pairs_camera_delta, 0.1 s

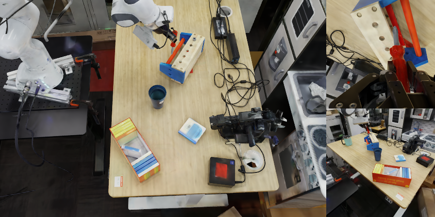R 43 -324 1283, 44 24 87, -60 -65 48, 24. Camera 1244, 0 -45 -89

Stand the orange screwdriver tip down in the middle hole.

position x=+17 y=-1 z=+1 rotation rx=+6.3 ry=+4.4 rz=+2.1 grip=-24
